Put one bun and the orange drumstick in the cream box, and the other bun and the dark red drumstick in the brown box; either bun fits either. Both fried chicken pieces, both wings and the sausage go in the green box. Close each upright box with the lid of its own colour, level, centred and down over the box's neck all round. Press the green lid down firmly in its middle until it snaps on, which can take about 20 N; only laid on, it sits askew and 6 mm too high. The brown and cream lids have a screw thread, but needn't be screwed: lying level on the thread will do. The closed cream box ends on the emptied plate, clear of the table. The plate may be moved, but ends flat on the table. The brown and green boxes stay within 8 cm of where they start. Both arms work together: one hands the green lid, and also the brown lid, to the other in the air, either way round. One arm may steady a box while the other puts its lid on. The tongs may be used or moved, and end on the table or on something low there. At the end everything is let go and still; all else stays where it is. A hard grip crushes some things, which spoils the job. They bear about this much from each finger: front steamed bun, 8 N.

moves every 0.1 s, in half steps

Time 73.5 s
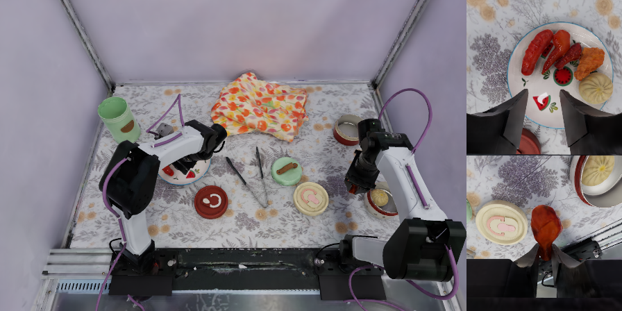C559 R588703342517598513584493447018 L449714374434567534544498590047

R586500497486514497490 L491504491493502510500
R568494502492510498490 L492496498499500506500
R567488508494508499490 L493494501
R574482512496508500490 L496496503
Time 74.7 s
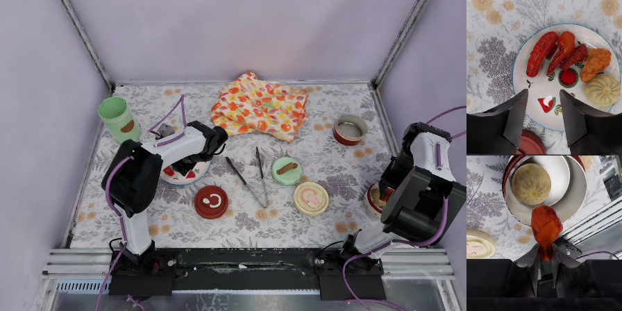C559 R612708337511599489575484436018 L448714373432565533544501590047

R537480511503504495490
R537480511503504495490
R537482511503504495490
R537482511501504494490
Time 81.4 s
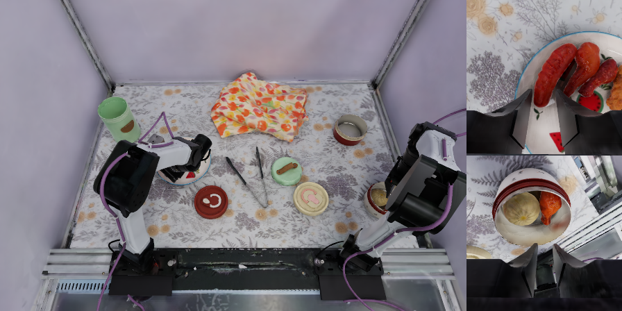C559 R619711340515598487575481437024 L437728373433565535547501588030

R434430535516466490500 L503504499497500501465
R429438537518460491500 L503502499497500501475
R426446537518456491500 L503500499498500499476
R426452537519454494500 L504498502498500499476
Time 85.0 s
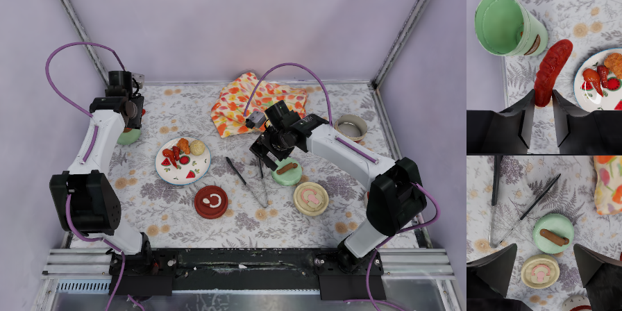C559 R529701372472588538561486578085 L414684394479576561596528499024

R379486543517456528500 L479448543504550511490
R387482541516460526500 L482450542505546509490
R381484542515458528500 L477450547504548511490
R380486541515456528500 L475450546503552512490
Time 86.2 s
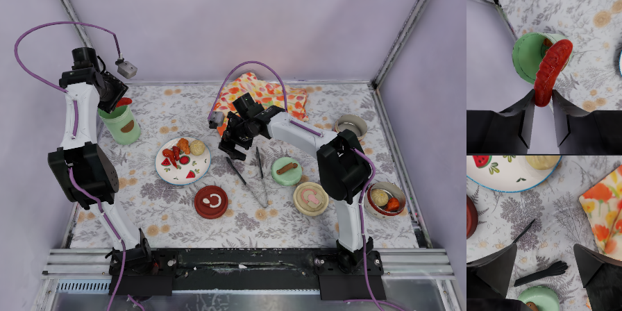C559 R494712388444580521520489597085 L397678408496581558579538451024

R378486532507454528500 L479470539507546508490
R380486528505454527500 L481472540507548508490
R388490519502456523500 L482476538507546508490
R403490508499458520500 L485476535508544506490
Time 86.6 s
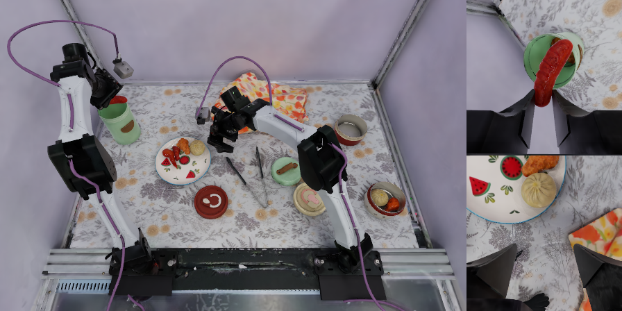C559 R480715396435575513506488599085 L391679413501583555568540439024

R415488501498462519500 L490476531509542504490
R427486495497466516500 L496476527510538503490
R439484488496472513500 L500472522511532501490
R454482480496478513500 L502474523512530499490
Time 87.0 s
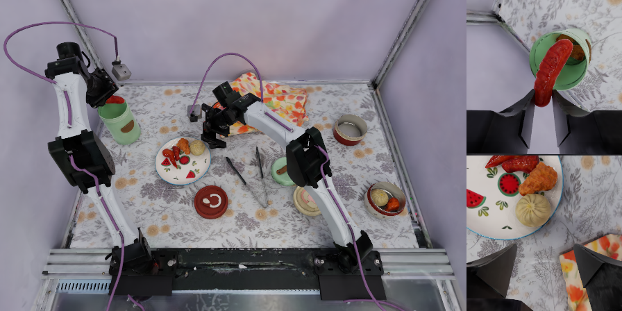C559 R473716400432573506496488599085 L388681415506585553559540430024

R464482474495482511500 L502474523512528499490
R469478472497486512500 L499476524512528497490
R468476478498488513500 L500478522512526497490
R468476480498488513500 L500476522512526497490
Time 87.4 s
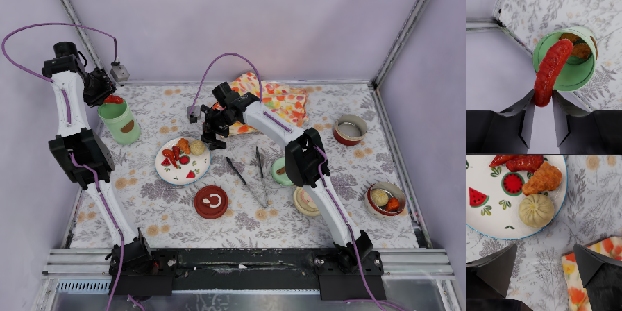C559 R473716399432574503494490599085 L385682417509585552553540425024

R468476480500488513500 L503476521512524499490
R469478482501490512500 L506472521512522497490
R476480490502492510500 L508472515512518497490
R485482499503496508500 L512470512513516495490
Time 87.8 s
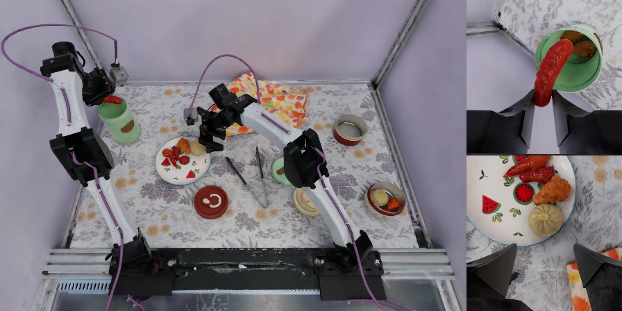C559 R470715395430571499489491599085 L384683419510586551549540422024

R494484508504498506500 L513468511514514494490
R499490511 L512468512514512494490
R502494510 L512466512514510494490
R503498508 L512466512516510494490
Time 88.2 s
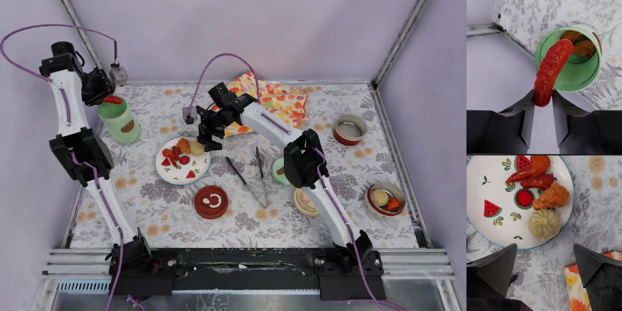C559 R468714396428570499488490599085 L384683418511585551548540422024

R504500506 L512470512513508495490
R503500504 L511478510511508496490
L507480508510504498490
L504480506509502500490
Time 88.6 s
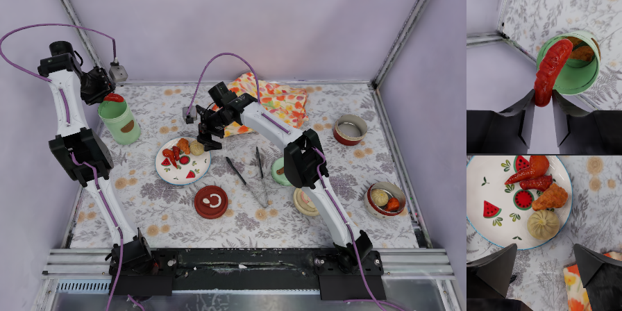C559 R468713396428569499488489599085 L386681420516583553546541421024

L500482504506500501490
R502504501 L498484499
R502504501 L499488497
R502504501 L499488497
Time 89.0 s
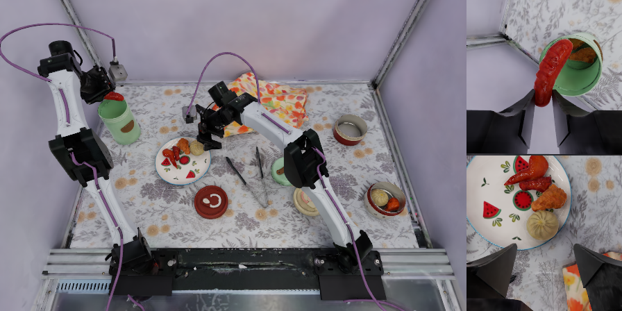C559 R468713396427569499488489599085 L386681420516582554546542422024

R504508500 L499488497
R505508498 L499488497
R505508498 L499492497
R505508498 L498496499
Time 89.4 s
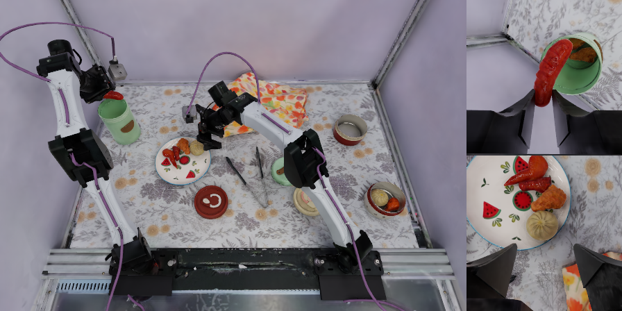C559 R468712396427569499488488599085 L386679420516582555546543422024

R505508498
R504508497
R504508497
R504508497
R505508498
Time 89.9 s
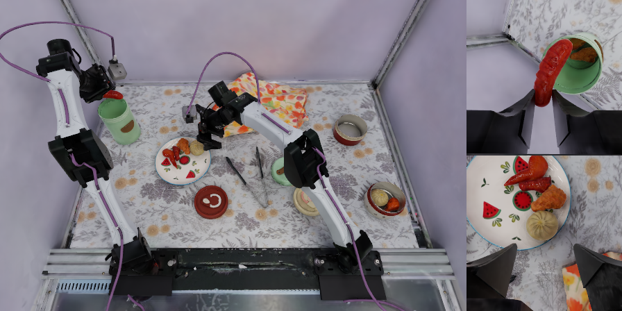C559 R468712396427569499488488599085 L386679420516582556545544423024

R503508499 L498504499
R503508499 L498504499
R503506499 L498506499
R503506499 L499506497
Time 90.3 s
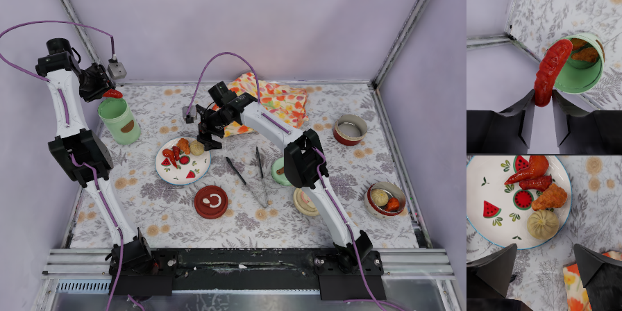C559 R468713396428569499488489599085 L386678421515581556545545423024

R502504501 L499510497
R500504500 L499510497
L499510497
L499510497
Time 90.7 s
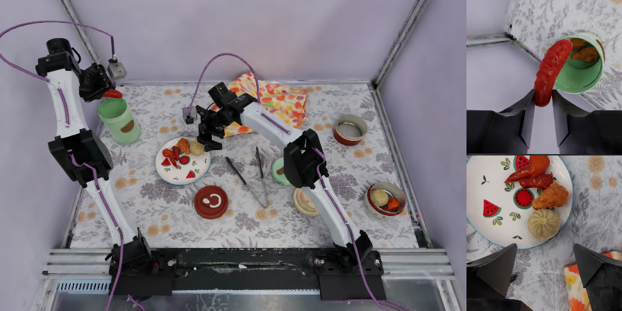C559 R468714396428570499488490599085 L386678420515581556545545423024

L501510498
L501508498
L501508498
R493504501 L501516498495500502490
R489510499 L500522500494500504490
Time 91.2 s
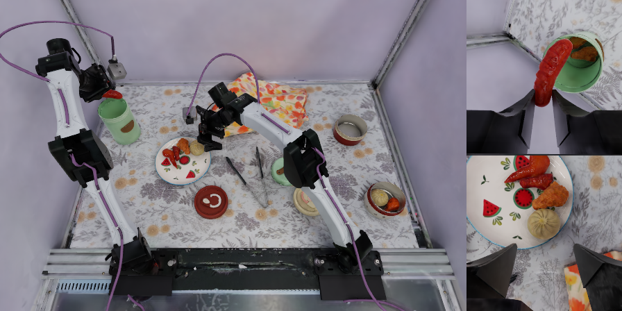C559 R468714396429570499488490599085 L385678420515582556545544423024

R474526498 L502544501488502510490
R460536496 L505564503481504515490
R452544499 L508580506478506523490
R443540494502500505500 L509580513480508528490
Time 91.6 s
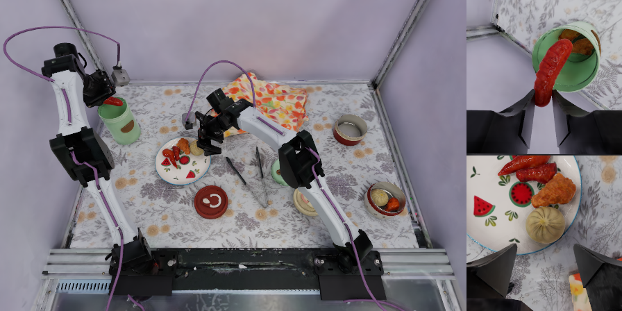C559 R467723396431572497488492599085 L385685418509587548543540419024

R446520496503500508500 L507588517478508527490
R455502500505500509500 L501584516481506526490
R466490506506502510500 L494574517484504523490
R474484507506502510500 L494560513488504521490
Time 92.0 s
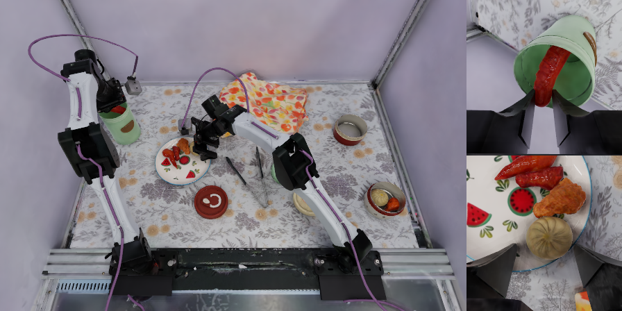C559 R463728395430572497487492599085 L387695418501592539537535414024

R476490504505502507500 L494550513489504517490
R480496499502502505500 L497544514491504514490
R482498496 L500544513492504512490
R485502495 L503546512490506511490
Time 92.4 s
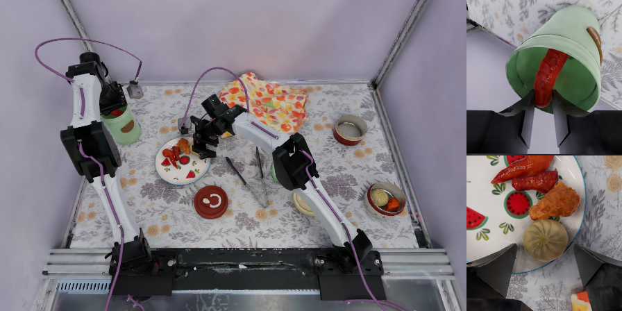C559 R463727396429571498488490599085 L385698418496594535536534413024

R485504495 L507544512490506511490
R485504495 L507540512491506509490
R486504493 L505538512494506508490
R486504493 L504536511494504508490
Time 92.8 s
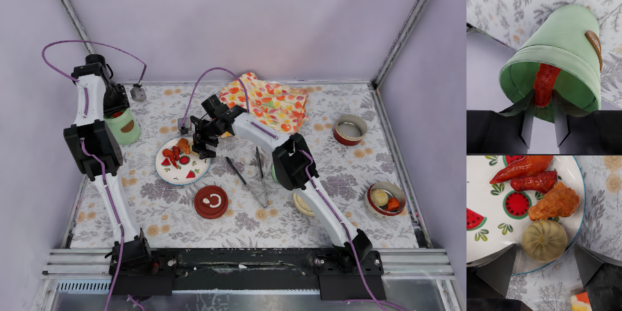C559 R462728396429570499488490599085 L385701419493594532534533412024

R486502493 L505530509495504506490
R486500493 L506528510496504505490
R486500491 L506526510496504503490
R490500493 L508526511496504503490
